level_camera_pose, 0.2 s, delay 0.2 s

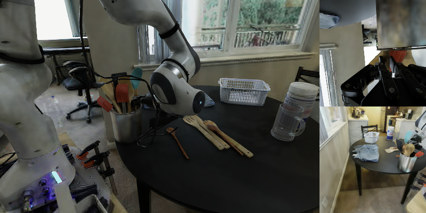R -108 319 706, -64 28 72, -76 -8 -64, 17. Camera 503, -1 46 89, 100 2 0
R473580426436528572424492436017

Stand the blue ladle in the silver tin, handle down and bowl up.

R472581425435528570425493434000
